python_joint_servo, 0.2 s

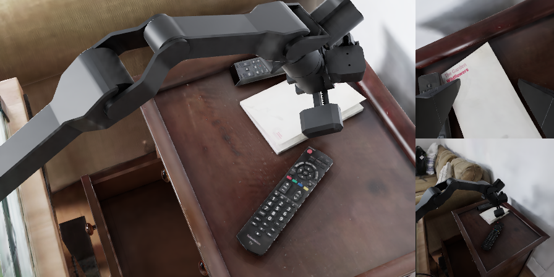R joints 10 153 128 -36 5 28, 613 94 290, 49 0 -87, -29 -94 -17, 86. Camera 236 -339 1013, 18 50 -85, 94 -34 0
arm.servo_j([0.176, 2.665, 2.242, -0.634, 0.088, 0.496])
arm.gripper.move(0.086)

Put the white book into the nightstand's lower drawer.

arm.servo_j([0.173, 2.661, 2.233, -0.626, 0.078, 0.485])
